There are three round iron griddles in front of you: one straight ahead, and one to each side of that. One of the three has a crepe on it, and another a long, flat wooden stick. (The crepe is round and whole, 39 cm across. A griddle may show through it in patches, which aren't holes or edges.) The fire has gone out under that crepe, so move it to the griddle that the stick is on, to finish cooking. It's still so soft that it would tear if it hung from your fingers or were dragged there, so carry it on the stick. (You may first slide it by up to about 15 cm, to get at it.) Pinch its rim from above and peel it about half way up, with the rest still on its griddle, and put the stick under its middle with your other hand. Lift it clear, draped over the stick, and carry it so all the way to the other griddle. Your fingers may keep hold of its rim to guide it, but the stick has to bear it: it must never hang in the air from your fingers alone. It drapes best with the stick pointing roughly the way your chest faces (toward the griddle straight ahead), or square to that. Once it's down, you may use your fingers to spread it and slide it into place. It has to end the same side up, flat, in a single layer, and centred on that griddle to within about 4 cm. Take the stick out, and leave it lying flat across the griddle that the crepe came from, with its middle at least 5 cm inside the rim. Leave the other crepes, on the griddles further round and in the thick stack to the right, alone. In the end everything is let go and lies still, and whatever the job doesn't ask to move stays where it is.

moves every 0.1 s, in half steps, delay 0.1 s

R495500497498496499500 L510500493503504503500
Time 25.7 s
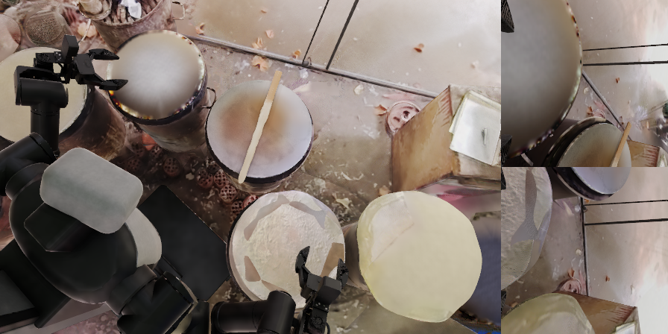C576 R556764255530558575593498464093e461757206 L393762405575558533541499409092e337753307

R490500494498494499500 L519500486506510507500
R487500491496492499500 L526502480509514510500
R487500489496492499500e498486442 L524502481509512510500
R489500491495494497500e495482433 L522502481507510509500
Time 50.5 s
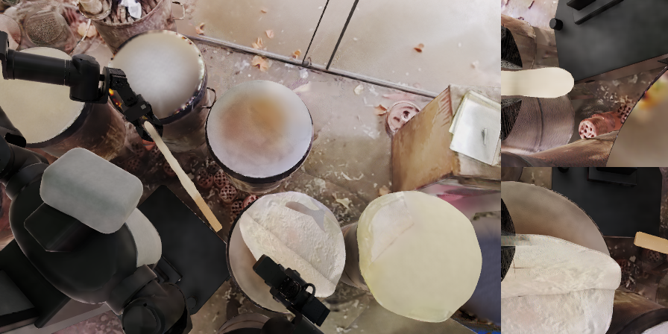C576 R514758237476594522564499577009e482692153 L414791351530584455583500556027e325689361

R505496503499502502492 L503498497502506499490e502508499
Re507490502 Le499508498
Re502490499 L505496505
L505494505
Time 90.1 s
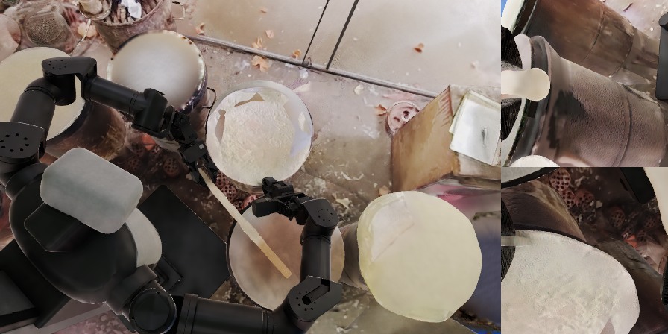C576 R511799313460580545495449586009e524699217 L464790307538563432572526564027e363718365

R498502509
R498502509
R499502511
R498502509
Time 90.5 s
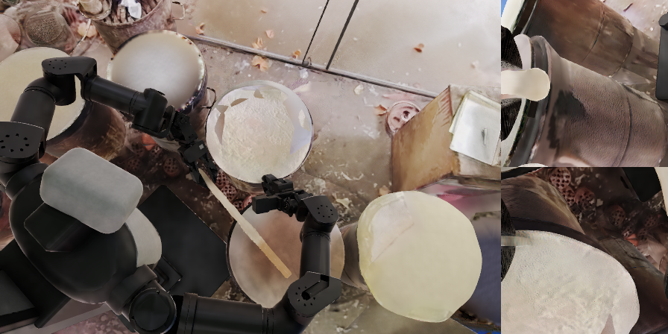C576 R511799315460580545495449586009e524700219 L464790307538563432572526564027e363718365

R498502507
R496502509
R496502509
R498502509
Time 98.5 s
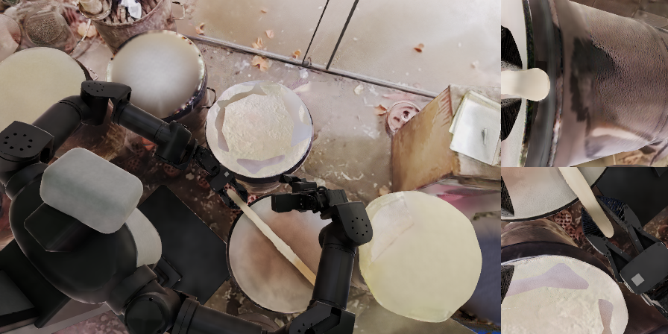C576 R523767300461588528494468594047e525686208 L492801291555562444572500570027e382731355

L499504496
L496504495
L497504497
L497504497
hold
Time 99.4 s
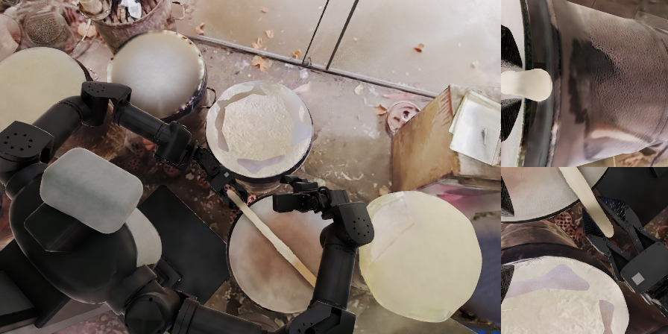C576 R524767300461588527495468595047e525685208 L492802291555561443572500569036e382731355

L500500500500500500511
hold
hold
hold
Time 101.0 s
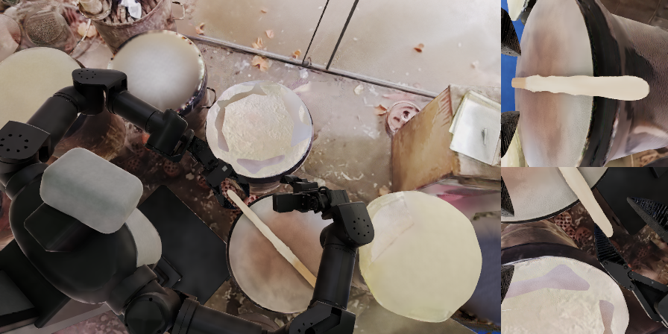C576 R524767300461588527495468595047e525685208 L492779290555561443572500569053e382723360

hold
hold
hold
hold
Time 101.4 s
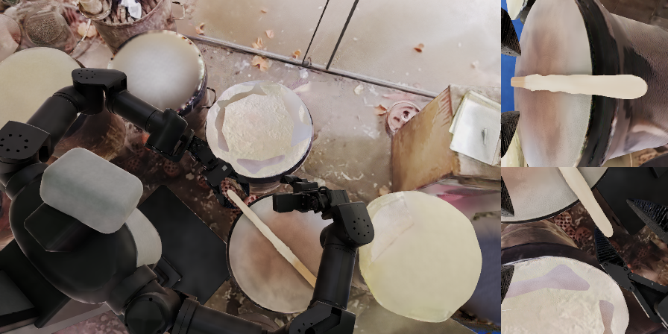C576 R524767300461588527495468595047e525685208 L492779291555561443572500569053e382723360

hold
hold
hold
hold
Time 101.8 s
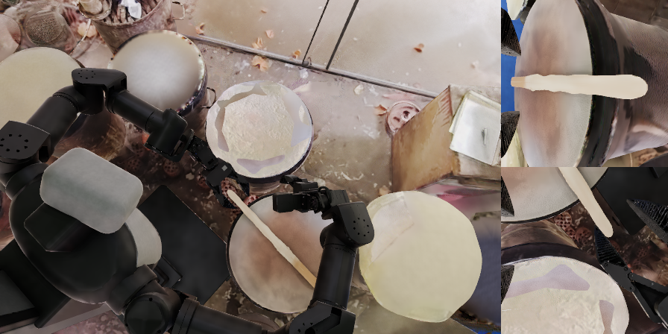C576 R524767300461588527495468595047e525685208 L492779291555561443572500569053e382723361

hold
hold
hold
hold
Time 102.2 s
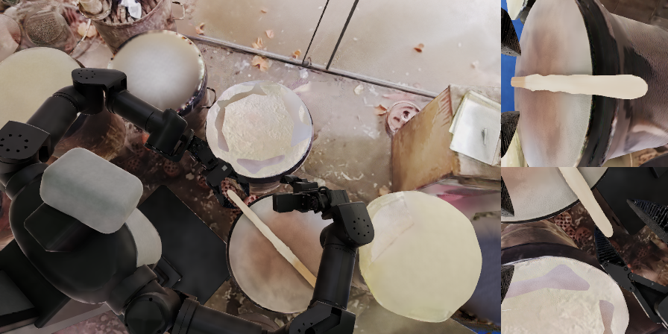C576 R524767300461588527495468595047e525685208 L492779291555561443572500569053e382723361

hold
hold
hold
hold
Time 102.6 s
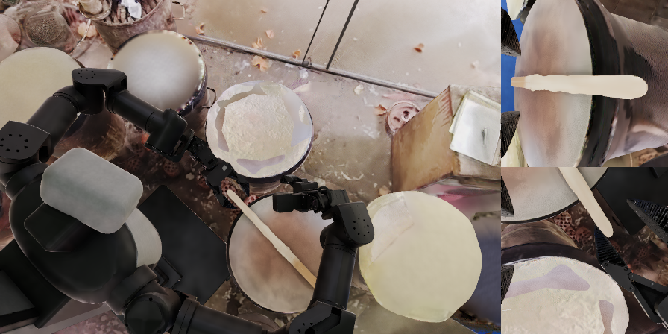C576 R524767300461588527495468595047e525685208 L492779291555561443572500569053e382723361

done
